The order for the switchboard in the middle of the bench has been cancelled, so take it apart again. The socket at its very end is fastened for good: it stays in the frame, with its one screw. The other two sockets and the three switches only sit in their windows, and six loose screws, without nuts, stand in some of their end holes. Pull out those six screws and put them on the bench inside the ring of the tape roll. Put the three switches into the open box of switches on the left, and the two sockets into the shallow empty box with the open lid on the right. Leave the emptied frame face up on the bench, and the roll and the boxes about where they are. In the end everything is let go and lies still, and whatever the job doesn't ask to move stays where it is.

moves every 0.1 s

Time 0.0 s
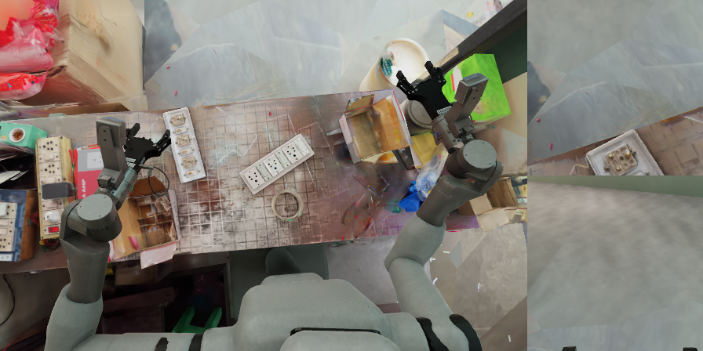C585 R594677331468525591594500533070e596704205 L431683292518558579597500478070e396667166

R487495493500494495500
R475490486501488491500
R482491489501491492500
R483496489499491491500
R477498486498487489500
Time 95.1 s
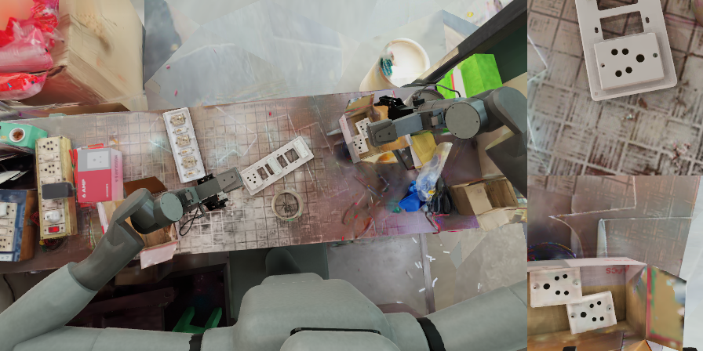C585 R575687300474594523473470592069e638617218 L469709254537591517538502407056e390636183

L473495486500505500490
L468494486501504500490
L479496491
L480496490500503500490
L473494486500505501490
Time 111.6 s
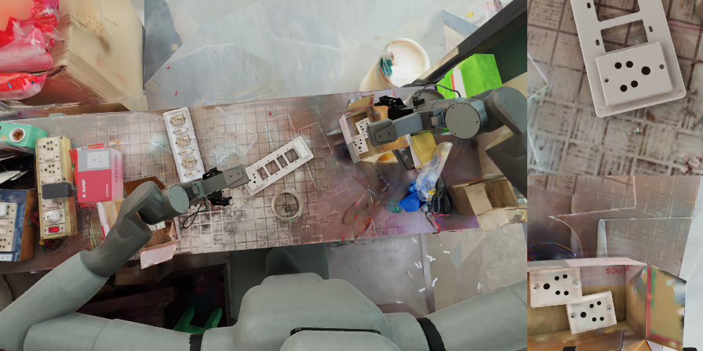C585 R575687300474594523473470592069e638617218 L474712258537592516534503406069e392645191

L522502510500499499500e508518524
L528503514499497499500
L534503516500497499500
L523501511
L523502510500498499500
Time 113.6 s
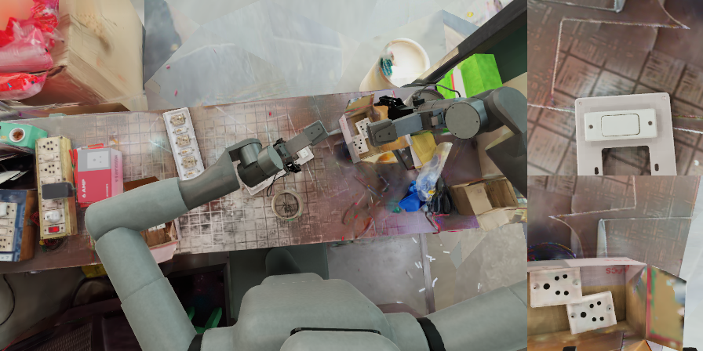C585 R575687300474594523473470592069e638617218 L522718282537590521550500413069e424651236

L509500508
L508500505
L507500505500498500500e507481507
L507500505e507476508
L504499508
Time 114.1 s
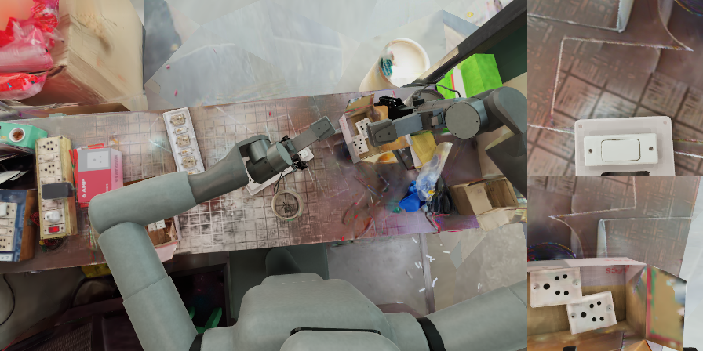C585 R575687300474594523473470592069e638617218 L526719284536591522552500414069e429646239

L505500505
L504500503
L502499502e502487502
Le501487502
L499498502
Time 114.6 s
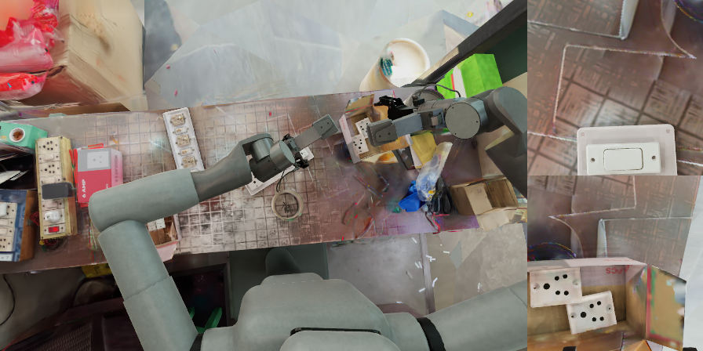C585 R575687300474594523473470592069e638617218 L527719285536591522552500414069e431643240

hold
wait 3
L504505504
L508510507500499499500
L507515506
L504516504e509497504
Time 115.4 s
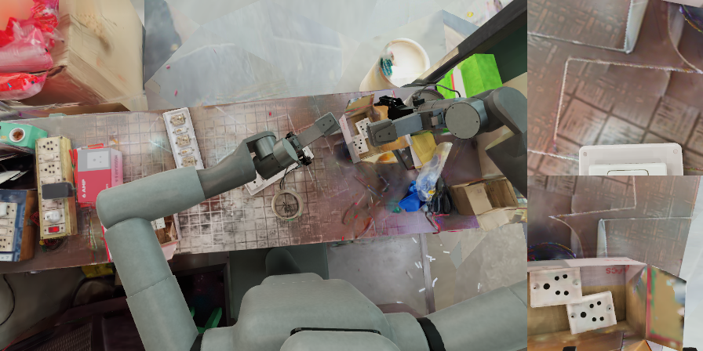C585 R575687300474594523473470592069e638617218 L530722287537590522552499415069e433644241

L502513501e506494503
L499509501
L499505501500500500475
L499502500500500500475
L499501500500500500484
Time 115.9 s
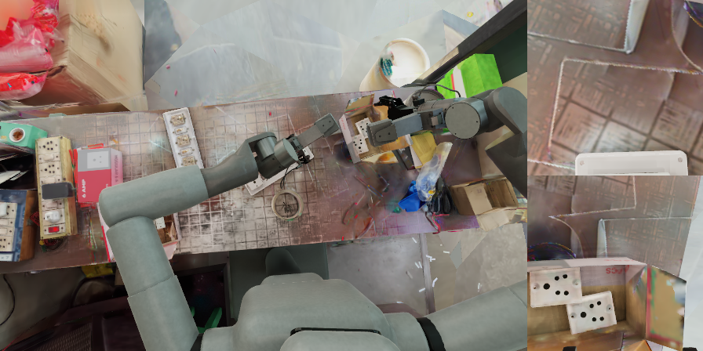C585 R575687300474594523473470592069e638617218 L530725287537590522552500415056e435643242

L499501500500500500489
L499501500500500501489
L499501500500500501489
L499497500
L500493500
L501480501
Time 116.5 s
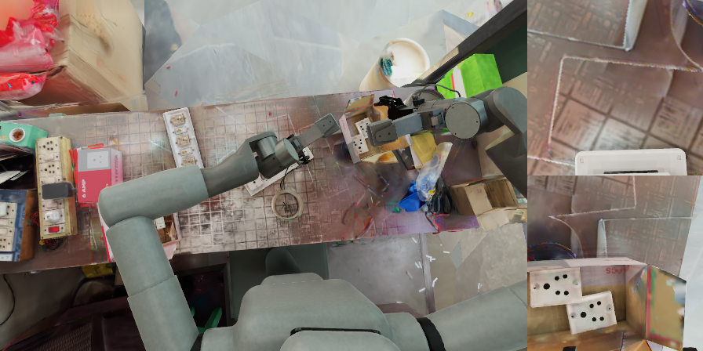C585 R575687300474594523473470592069e638617218 L530724287536591522552499415056e435642242

L502470502
L502477504e500483500
L501491503e501489501
hold
hold
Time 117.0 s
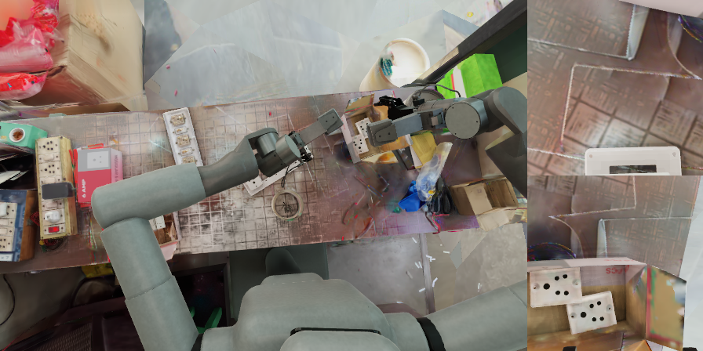C585 R575687300474594523473470592069e638617218 L530717288536590522552500415056e434638242

L502499500
L502499500
hold
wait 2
L487498493500501500490
L474496486500503500490
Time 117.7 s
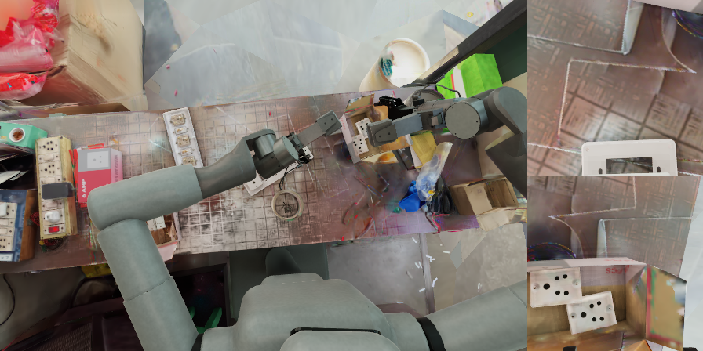C585 R575687300474594523473470592070e638617218 L527716286537590522551500414056e431637241

L467495484500503500490
L467495483501503500490
L467495482501503501490
L467495482500503501490e472486478
L479497489e483487486
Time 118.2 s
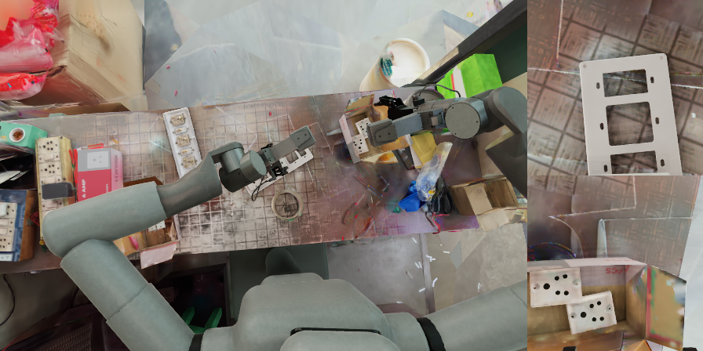C585 R575687300474594523473470592070e638617218 L512714277538590520546500411056e416633231

L478497490501502501490
L473496485501504500490
L467495483500503500490
L479497490
L479497490500502501490
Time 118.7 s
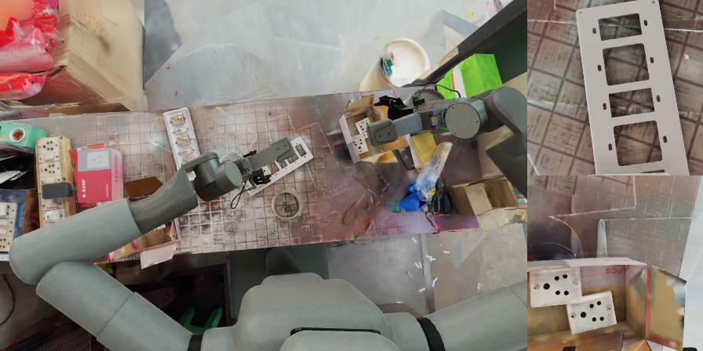C585 R575687300474594523473470592070e638617218 L500712271538590519542501409056e406630221

L473496485501503501490
L467495483501502500490
L479497488
L479497489500502500490
L473496485500504501490e485496469
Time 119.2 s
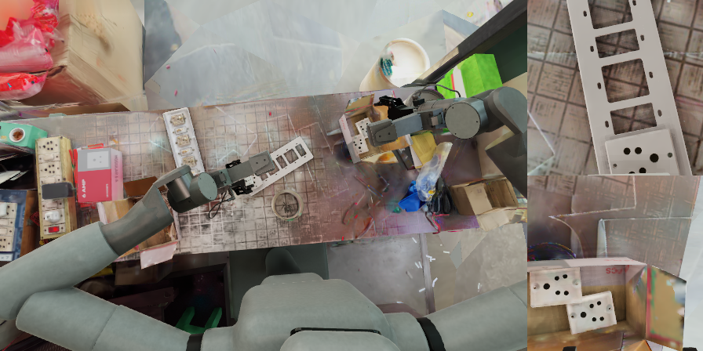C585 R575687300474594523473470592070e638617218 L487710264539591517536502407056e398629207

L467495484500502501490
L480496490
L481496490501501499490
L474495485501503500490
L468495483500502500490
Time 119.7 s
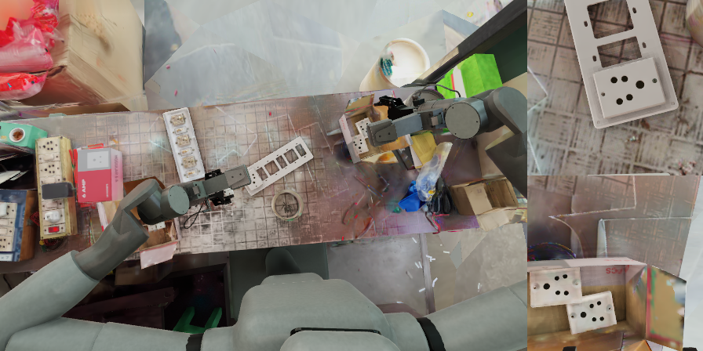C585 R575687300474594523473470592070e638617218 L473708257539591516532503405056e392631190

L481496490
L480496491500501500490
L473495486501504500490
L469494484501503499490
L482496490
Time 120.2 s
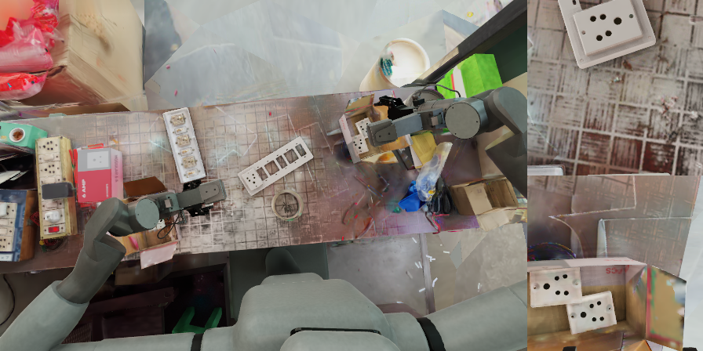C585 R575687300474594523473470592070e638617218 L461706250540591514527503404056e390639172

L481497491501501500490
L473496486501503501490
L469494485501502500490
L480495492
L479497492500500499490e504500482
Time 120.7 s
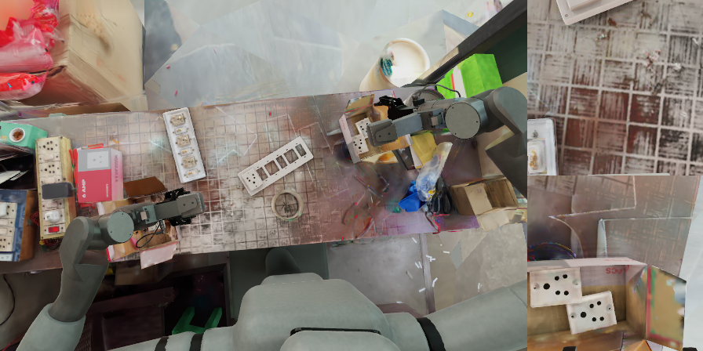C585 R575687300474594523473470592070e638617218 L449704244540591513522505403056e392646159

L472498487498501500490e505497478
L465500484497500501490
L478500491
L480505494499499501490
L477510492498500501490e502487492
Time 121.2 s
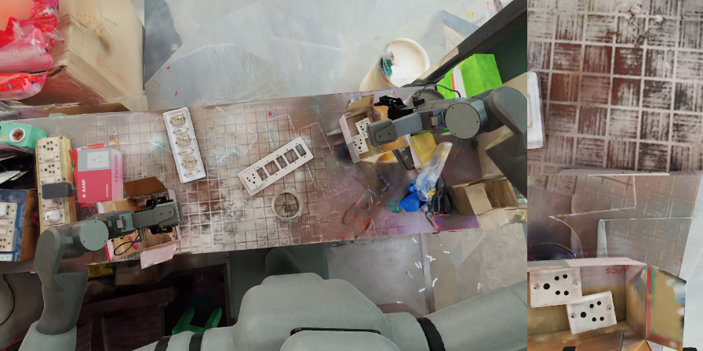C585 R575687300474594523473470592070e638617218 L437705239539591510520502402056e394645151

L476511492497499501490e501485493
L482509493497499502490
L492510496
L498512499
L499513499e499489503
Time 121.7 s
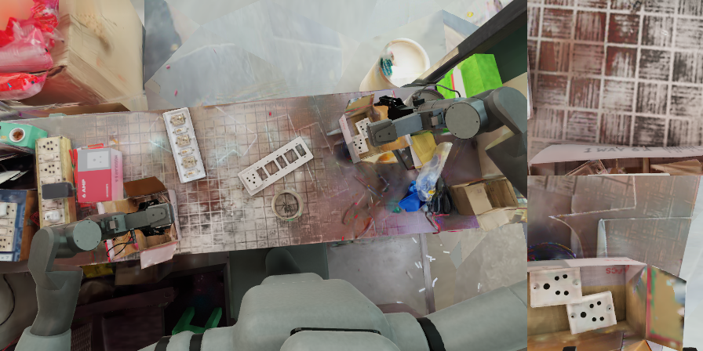C585 R575687300474594523473470592070e638617218 L432710237538592508521500402056e394641150

L499510499499500501490e498487503
L499509497
L500508499
L499508500
L499509499500500501490
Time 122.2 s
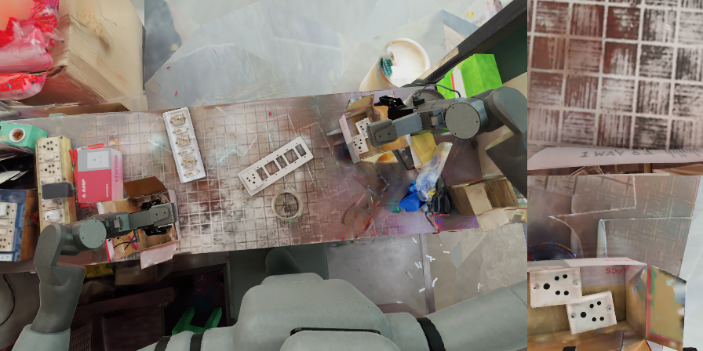C585 R575687300474594523473470592070e638617218 L431714237537593508521500402056e394638151

L499506499
L501503499e499492503
Le499493503
L500501498
hold
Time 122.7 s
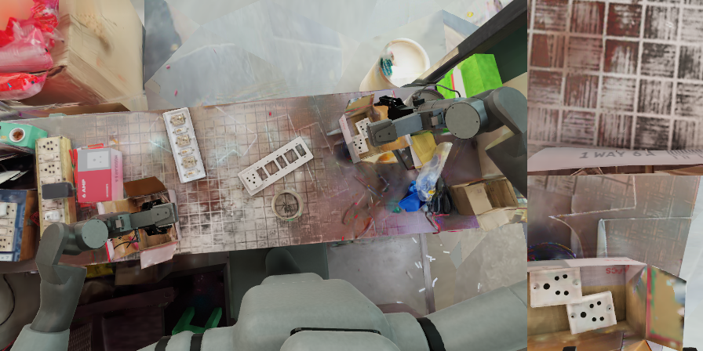C585 R575687300474594523473470592070e638617218 L431715237537593508521500402056e394636152

hold
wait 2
L499501500500500500514
L499500500500500500514
L499491501500500500511
L499482501
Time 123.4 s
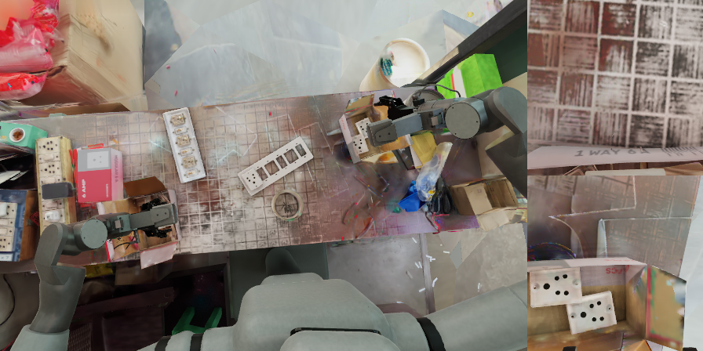C585 R575687300474594523473470592070e638617218 L431713236537593506520499402069e394636151

L496473504501500502500
L493469504502500503500e502491497
L489471506505499508500e503487493
L485478504505499512500
L485479503505499512500
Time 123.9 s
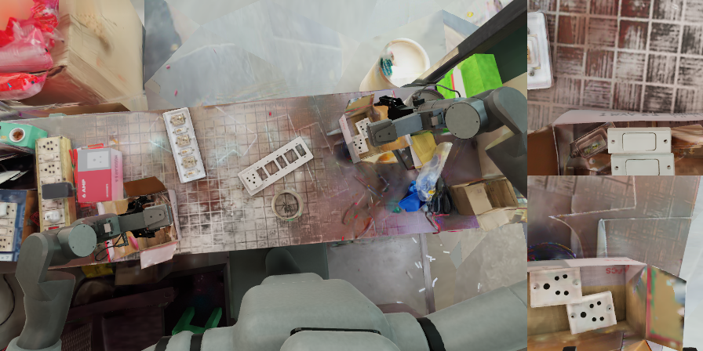C585 R575687300474594523473470592070e638617218 L426700238524596512521507403069e395633149

L483478504506499511500
L490485504504500506500e503491495
L498494502e501491499
hold
hold
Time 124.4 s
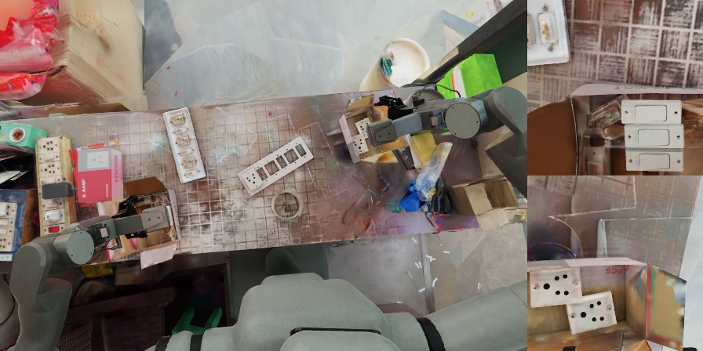C585 R575687300474594523473470592070e638617218 L422696238517597516521512403069e396631147

hold
hold
hold
hold
hold
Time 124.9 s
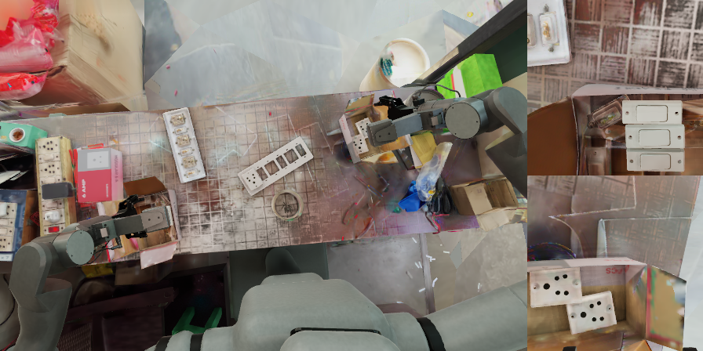C585 R575687300474594523473470592070e638617218 L422696239517597516521512403069e396631147

hold
hold
hold
hold
hold
